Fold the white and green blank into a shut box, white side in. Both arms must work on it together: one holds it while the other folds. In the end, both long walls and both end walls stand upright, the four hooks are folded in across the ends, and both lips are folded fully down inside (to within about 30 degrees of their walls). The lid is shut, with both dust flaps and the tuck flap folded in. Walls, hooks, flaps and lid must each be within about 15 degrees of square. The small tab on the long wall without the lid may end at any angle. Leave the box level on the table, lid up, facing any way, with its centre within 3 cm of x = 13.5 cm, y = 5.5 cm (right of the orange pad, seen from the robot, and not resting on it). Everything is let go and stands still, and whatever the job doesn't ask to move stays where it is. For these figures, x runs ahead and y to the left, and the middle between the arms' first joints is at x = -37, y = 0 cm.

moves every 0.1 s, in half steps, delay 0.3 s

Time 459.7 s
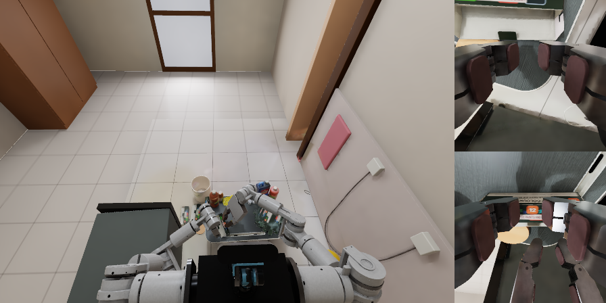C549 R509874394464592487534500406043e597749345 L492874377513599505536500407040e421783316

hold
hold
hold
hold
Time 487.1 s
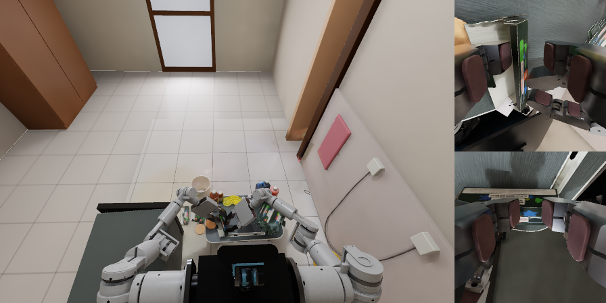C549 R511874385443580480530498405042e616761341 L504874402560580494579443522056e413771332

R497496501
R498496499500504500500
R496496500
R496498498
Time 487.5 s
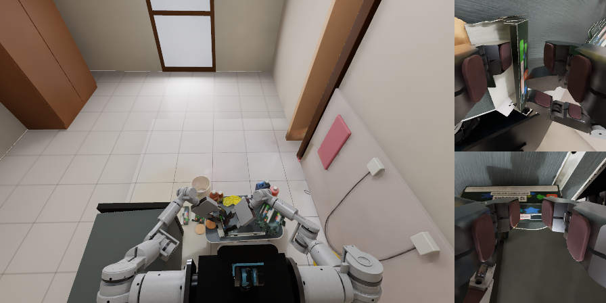C549 R510873385442579481527497404042e617761341 L504875402560580494579443522056e413771332

R494498498
R494498499
R496498500
R496498500
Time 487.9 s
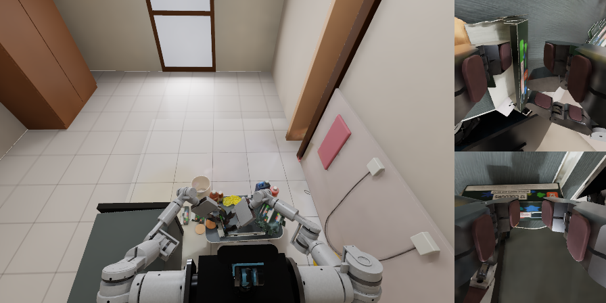C549 R509873385442579482526497403042e619762340 L504875402560580494579443522056e413771332

R494498499
R494498498
R498500499
R500502500
R497502501
R497504501
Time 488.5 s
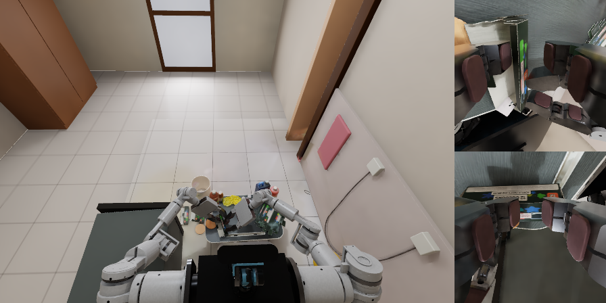C549 R510873386442580482525497403042e618762340 L504875402560580494579443522056e413771332

hold
hold
hold
hold
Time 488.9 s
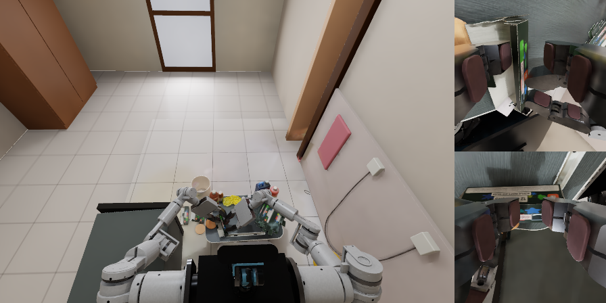C549 R510874386442580482525497403042e618762340 L504875402560580494579443522056e413771332

L501500503
L499500506
L498500506
L498500504
L498502504
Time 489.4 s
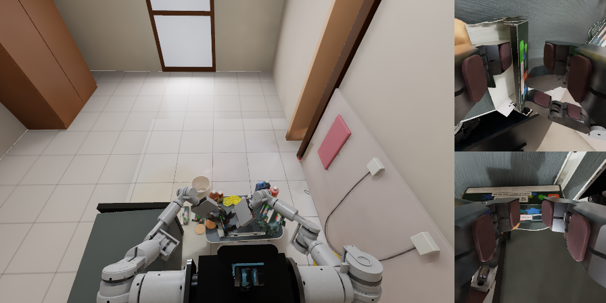C549 R509874386442580483525497403042e618762340 L504875403560580494579443522056e413770332

L500502504
L498502506
L498500504
L498500506
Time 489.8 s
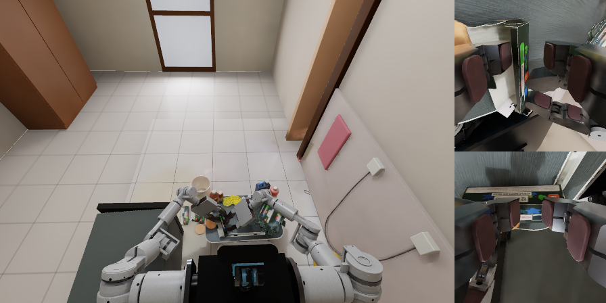C549 R509874386442580483525497403042e618762340 L503875403560580494579443522056e413769333

L498502506
L500500504
L500500504
hold
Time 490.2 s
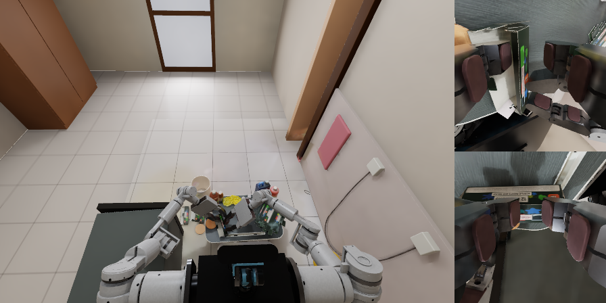C549 R509874386442580483525497403042e618762340 L503875404560580494579443522056e413769334

hold
hold
hold
hold
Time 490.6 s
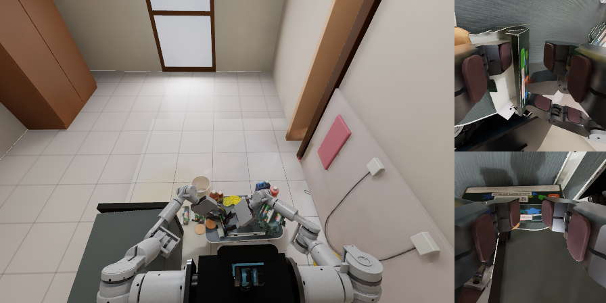C549 R509874386442580483525497403042e618762340 L503875405560580494579443522056e414768335

R503500499
hold
R500502500
hold
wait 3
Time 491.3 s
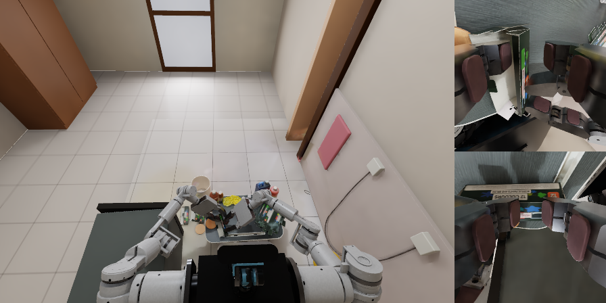C549 R509873385442579482525497403042e618762340 L503875405560580494579443522056e414768335

R502500501
R503500499
R501502498
R500502500
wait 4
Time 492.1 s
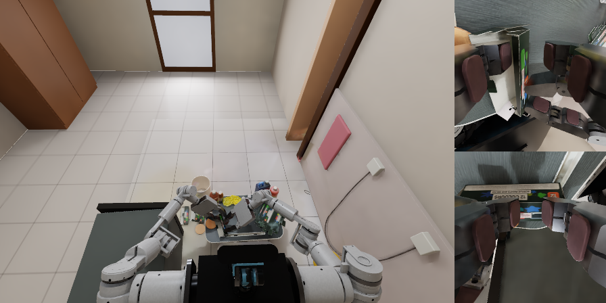C549 R509874385442579482525497403042e618762340 L503875405560580494579443522056e414768335

R502500501
R503502499
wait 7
L500498500
L500496500
R502502501
L500498500
L500496500
L500496500
L498496499
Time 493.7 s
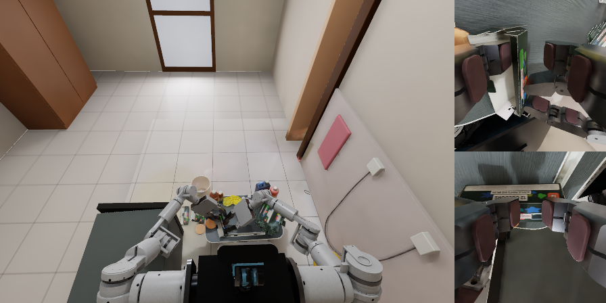C549 R509874385442579482526497403042e618762340 L503875405560580494579443521056e414768335

hold
L500498500
L500496500
L500496500
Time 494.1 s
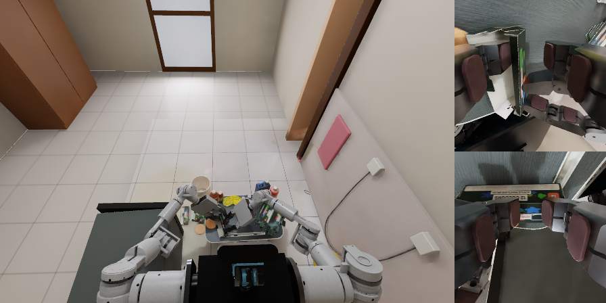C549 R509874385442579482526497403042e618762340 L503874405560580494579443521057e414768335

hold
hold
hold
hold
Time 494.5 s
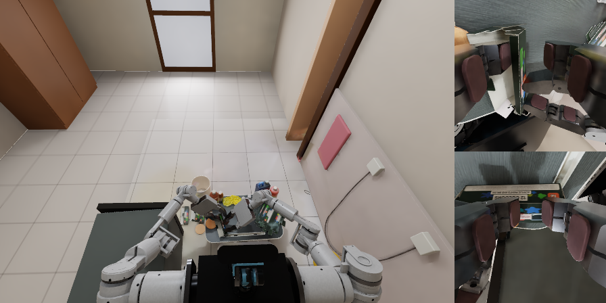C549 R509874385442579482526497403042e618762340 L503874405560580494579443521057e413768335

hold
L498498499
hold
hold
L498500499
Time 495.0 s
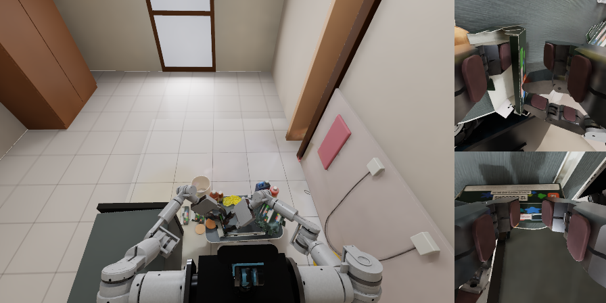C549 R509874385442579482526498403042e618762340 L503873405560580494579443522057e413768334

hold
L498498499
hold
L498500499
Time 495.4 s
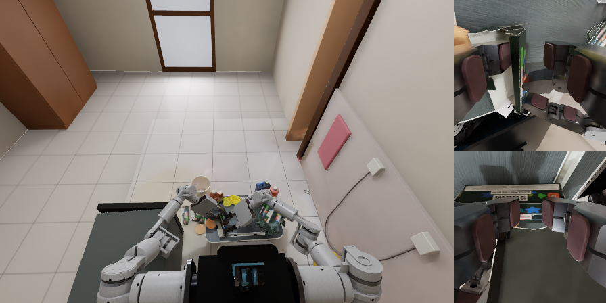C549 R509874385442579482526498403042e618762340 L503873405560580494579443522057e413768334

L496498498
hold
hold
hold
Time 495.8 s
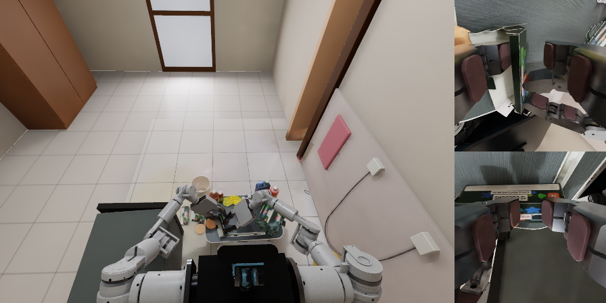C549 R509874385442579482526498403042e618762340 L502873404560580494579443521057e413768334

hold
hold
hold
L498502495500504500500
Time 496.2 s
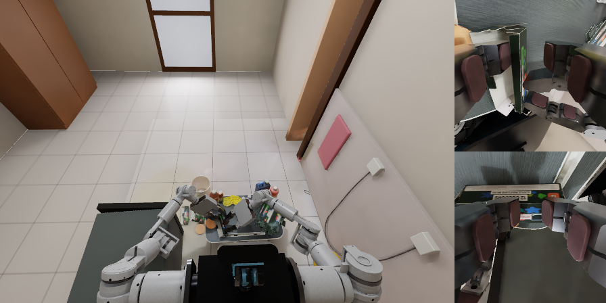C549 R509874385442579482526498403042e618762340 L502873404560580494579443521057e413768334

L498504490500510500500
L498504490500510500500
L499504493500510500500
L494502493
L488496497
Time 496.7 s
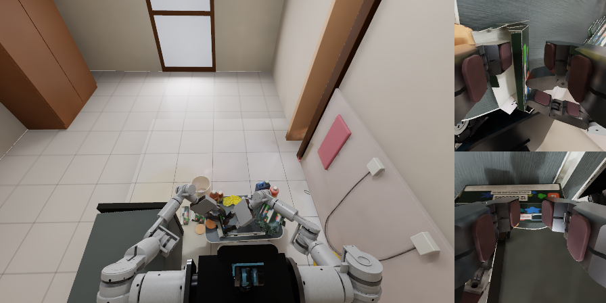C549 R509874385442579482526498403042e618762340 L502873403559580491580442518057e413767336

L486498496
L486498496
L480482491
L471466486
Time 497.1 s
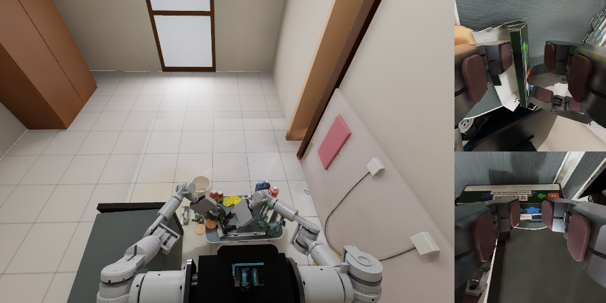C549 R509874385442579482526498403042e618762340 L501872403559580490580442515056e412766337

L475478487508512508500
L486492487512524514500
L490492487513528516500
L489492489513528516500
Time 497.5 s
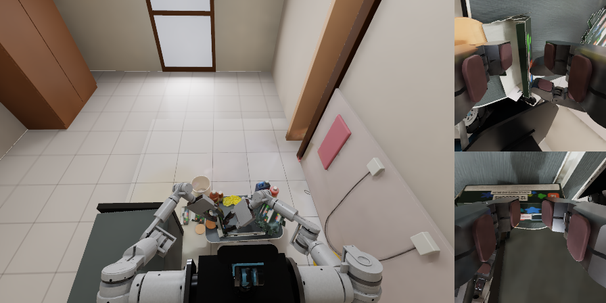C549 R509874385442579482526498403042e618762340 L495868400557582489582444512056e409767335

L490492487513528514500
L487492484513528516500
L487494484513528516500
L489494485513528514500
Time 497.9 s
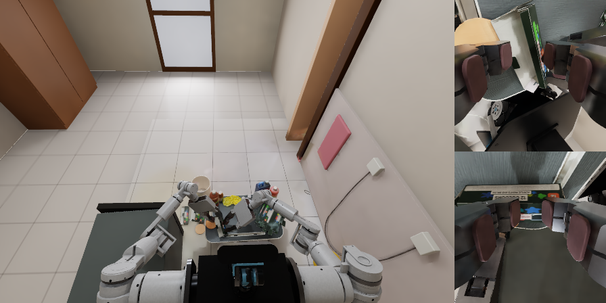C549 R509874385442579482526498403042e618762340 L493867396544589486588454489056e410765337

L490496483513528514500
L490498483513528516500
L493500482512530514500
L493500482513530510500
